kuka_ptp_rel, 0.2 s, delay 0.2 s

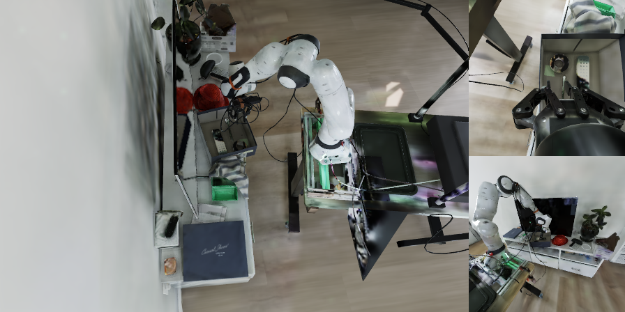R joints -7 30 -19 -124 37 130 11, 442 -158 351, -12 41 -91, 92 39 6, 40. Camera 410 802 1783, 3 -46 -89, -100 -8 1

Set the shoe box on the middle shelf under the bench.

PTP_REL {A1 -0.24, A2 -0.55, A3 -0.30, A4 -1.46, A5 0.11, A6 0.65, A7 -1.01}
GRIP(40.0)
